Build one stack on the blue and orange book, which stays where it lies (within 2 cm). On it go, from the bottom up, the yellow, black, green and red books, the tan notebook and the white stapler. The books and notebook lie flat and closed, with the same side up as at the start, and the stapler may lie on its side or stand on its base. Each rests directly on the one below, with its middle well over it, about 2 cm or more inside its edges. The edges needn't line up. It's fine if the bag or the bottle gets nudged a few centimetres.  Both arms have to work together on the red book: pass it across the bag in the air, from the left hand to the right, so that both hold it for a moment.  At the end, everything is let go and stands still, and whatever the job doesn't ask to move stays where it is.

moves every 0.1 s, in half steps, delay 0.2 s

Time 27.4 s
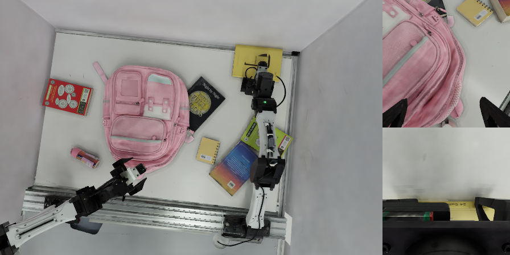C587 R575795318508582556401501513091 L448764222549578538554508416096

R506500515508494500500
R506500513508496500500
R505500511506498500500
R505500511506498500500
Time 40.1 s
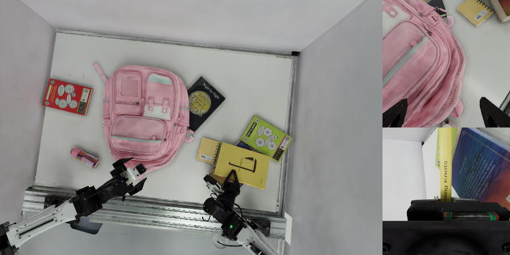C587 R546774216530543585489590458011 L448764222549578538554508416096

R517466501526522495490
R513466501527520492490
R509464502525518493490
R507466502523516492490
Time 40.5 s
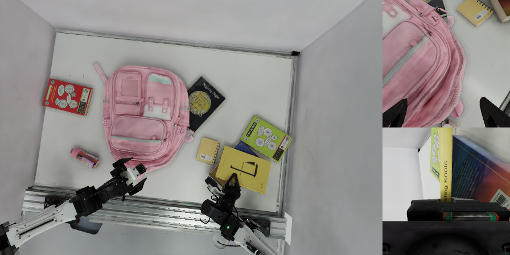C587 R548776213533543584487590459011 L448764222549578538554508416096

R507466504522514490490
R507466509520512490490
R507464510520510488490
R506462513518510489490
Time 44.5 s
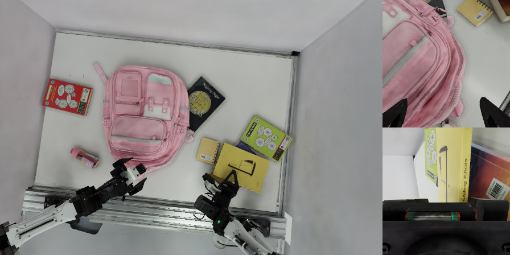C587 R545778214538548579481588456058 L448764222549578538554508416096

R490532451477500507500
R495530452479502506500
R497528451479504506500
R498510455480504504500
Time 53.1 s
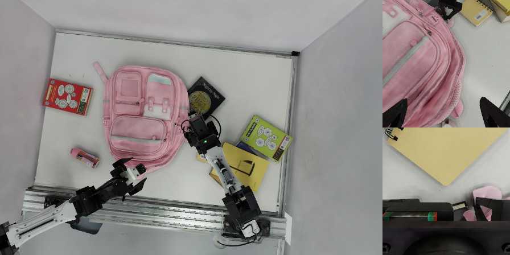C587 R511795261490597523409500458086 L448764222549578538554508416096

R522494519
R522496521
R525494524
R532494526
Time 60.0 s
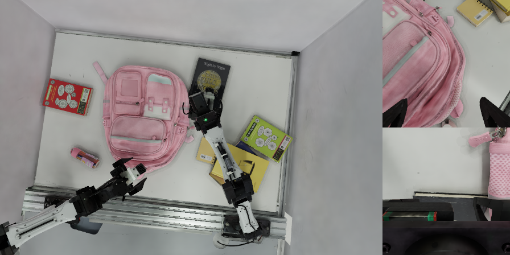C587 R517785283505596526402499521086 L448764222549578538554508416096

R510540491496506495500
R508540492496504495500
R507540494
R507536494
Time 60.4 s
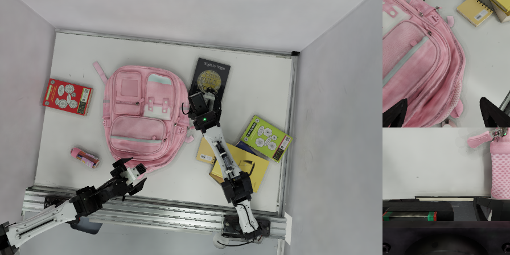C587 R517788283506597525403500525086 L448764222549578538554508416096

R507534494
R507534494
R507532494
R507528494
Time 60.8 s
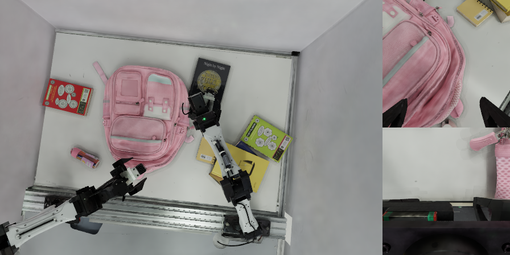C587 R517791283506597525403500525086 L448764222549578538554508416096

R509526493
R509522493
R508520492
R508520492
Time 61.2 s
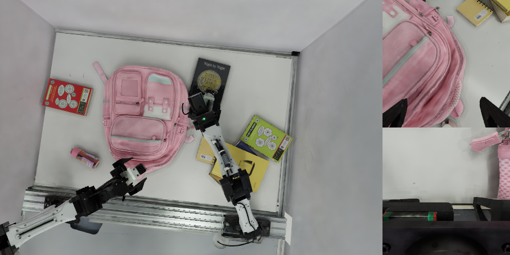C587 R517793283506597525403500525086 L448764222549578538554508416096

R509520489
R508516492
R505508495
hold
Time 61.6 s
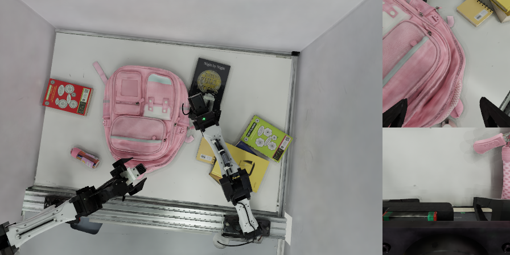C587 R518795282508597524403501526086 L448764222549578538554508416096

hold
hold
hold
hold
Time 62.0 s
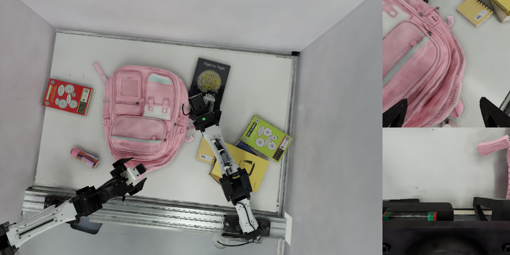C587 R518795282509597524404502527086 L448764222549578538554508416096

R500498506
R502498514
R504496522
R507494525
R510492522
R514490519
R515488525
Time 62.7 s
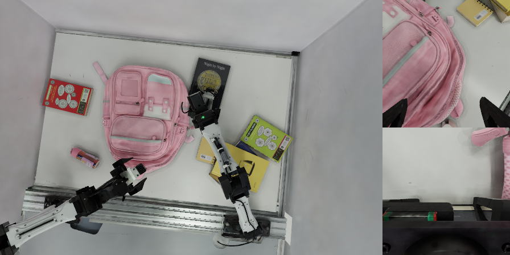C587 R517795285508596525404501527086 L448764222549578538554508416096

R518486528
R520486534504502499500
R520486536506506498500
R521486544512510497500
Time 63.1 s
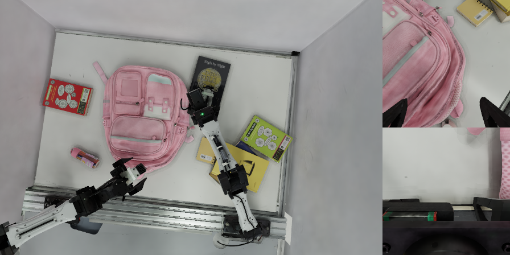C587 R517795288509597524404502527086 L448764222549578538554508416096

R522484550517514495500
R526484555523516492500
R528484556526520490500
R529482567532522487500
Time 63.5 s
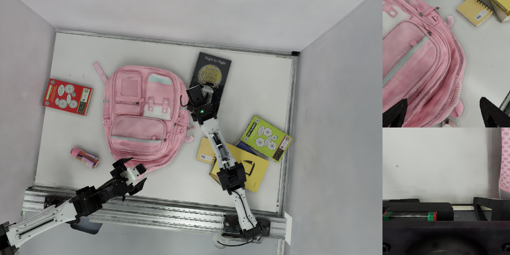C587 R517795293510595528405502530086 L448764222549578538554508416096

R530482570535524486500
R527484567537522485500
R525484558535518486500
R524486547532514487500
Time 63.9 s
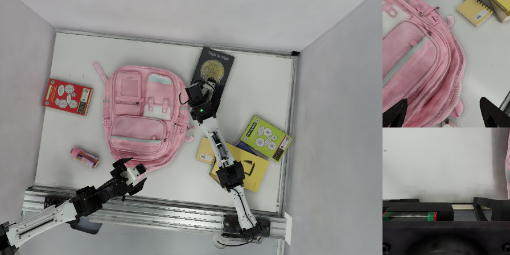C587 R519795299517592537407503536086 L448764222549578538554508416096

R524484541528510488500
R533484528521500492500
R541484520513492494500
R549484517509486495500
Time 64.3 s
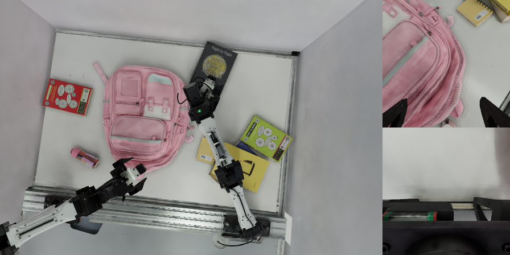C587 R519795304523585547409502541086 L448764222549578538554508416096

R555482518505480495500
R560482521503476495500
R562482522501474498500
R558482523501472498500
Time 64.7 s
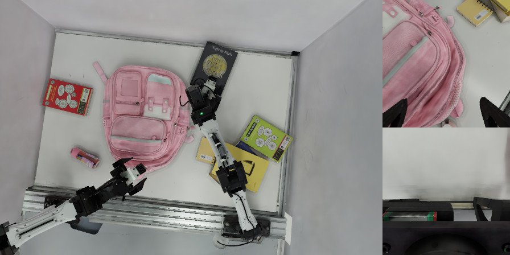C587 R522795305520583553406501535086 L448764222549578538554508416096

R557484524503472497500
R552486523507474496500
R550488521509476495500
R543488519509480495500
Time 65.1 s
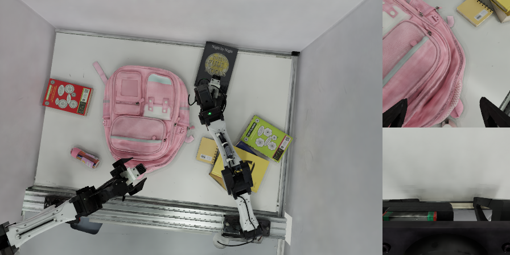C587 R527795305514583554403501525086 L448764222549578538554508416096

R542490517508482498500
R542494515506482498500
R542494515505484496500
R539496514503486497500
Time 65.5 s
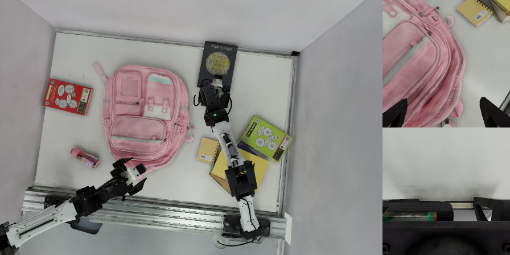C587 R529795306510581558401501517086 L448764222549578538554508416096

R537498512501488498500
R534498509501492498500
R531498508501494498500
R531498508
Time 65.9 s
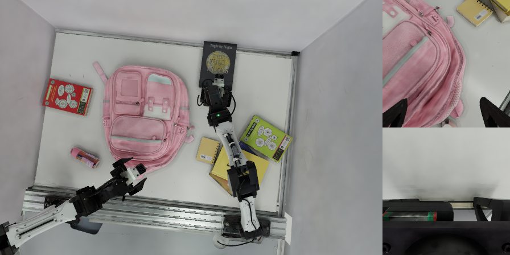C587 R530795307508580559401501512086 L448764222549578538554508416096

R529498506
R529498506
R529498506
R529498506
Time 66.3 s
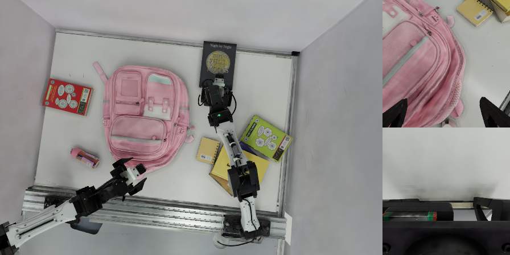C587 R531795307507580559401501511086 L448764222549578538554508416096

R529498506
R528498504
R526498505
R526498505
R526498505
R526498505
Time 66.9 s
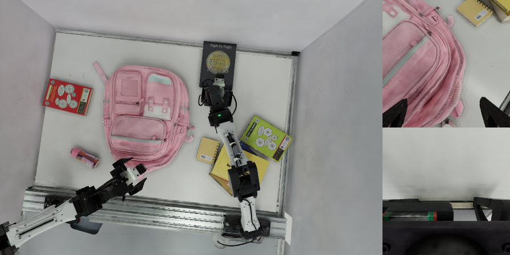C587 R531795307507580559401501511086 L448764222549578538554508416096

R526498505
R526498505
R526498505
R523494508502496499500
R520488511504494499500
R516484514506492498500
R515480517508490498500
R510476520512488499500
R508470523514486498500
R505466526516486498500
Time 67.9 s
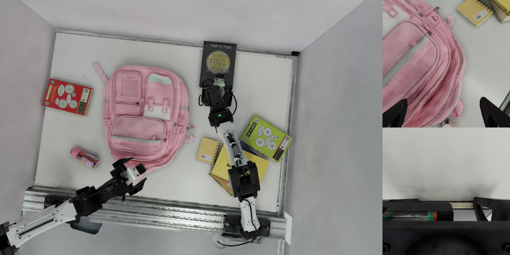C587 R531795307506580560400501510086 L448764222549578538554508416096

R502462529516484498500
R499458532518484497500
R495454535520482498500
R495444535523476487500
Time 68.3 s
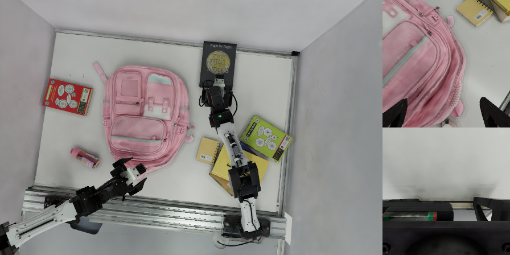C587 R531795307505580560400501508086 L448764222549578538554508416096

R495434533527472478500
R497426534533476468500
R496420537537482462500
R499420540542490459500
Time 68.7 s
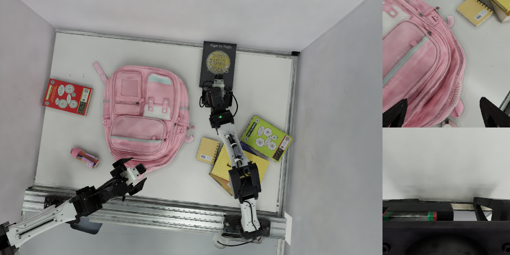C587 R531794306505578562400504503086 L448764222549578538554508416096

R499420542544498456500
R504424543542502457500
R507426546542506457500
R509430545538508458500
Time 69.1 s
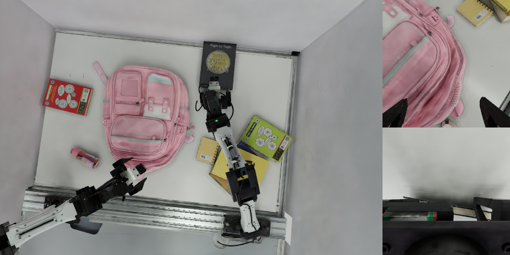C587 R531792307517571569402522501086 L448764222549578538554508416096

R511434547538512458500
R511438545532512460500
R514442544528510459500
R515450539518512460500
